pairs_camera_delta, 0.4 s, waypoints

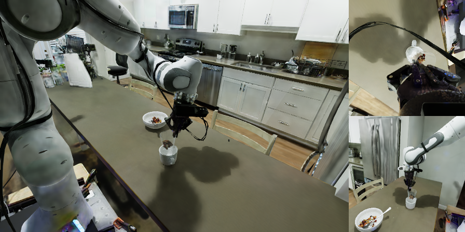R 4 86 790, -19 88 43, -94 -3 -35, 5. Camera 617, 2 -87 -49

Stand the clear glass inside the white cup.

position x=+0 y=+38 z=+24 rotation rx=-0.1 ry=-1.1 rz=+0.0 grip=-5
